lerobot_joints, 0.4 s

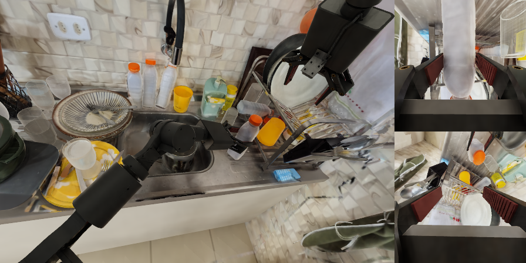R joints 41 71 140 62 -63 90 -65, 474 -225 506, 25 -43 -87, 87 50 0, 84. L joints 39 110 -79 -63 -45 46 -141, 522 -184 258, 22 -90 -37, 97 24 1, 62. Camera 161 179 721, 62 -29 -73, -20 -96 21
{"right_j1.pos": 41.0, "right_j2.pos": 70.9, "right_j3.pos": 140.5, "right_j4.pos": 61.7, "right_j5.pos": -63.2, "right_j6.pos": 89.7, "right_j7.pos": -65.2, "right_grip.pos": 99, "left_j1.pos": 39.0, "left_j2.pos": 109.8, "left_j3.pos": -78.9, "left_j4.pos": -63.4, "left_j5.pos": -45.2, "left_j6.pos": 45.6, "left_j7.pos": -141.0, "left_grip.pos": 73}

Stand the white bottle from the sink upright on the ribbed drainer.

{"right_j1.pos": 41.0, "right_j2.pos": 70.9, "right_j3.pos": 140.5, "right_j4.pos": 61.7, "right_j5.pos": -63.2, "right_j6.pos": 89.7, "right_j7.pos": -65.2, "right_grip.pos": 100, "left_j1.pos": 39.4, "left_j2.pos": 107.4, "left_j3.pos": -75.0, "left_j4.pos": -61.4, "left_j5.pos": -49.7, "left_j6.pos": 42.2, "left_j7.pos": -140.2, "left_grip.pos": 60}
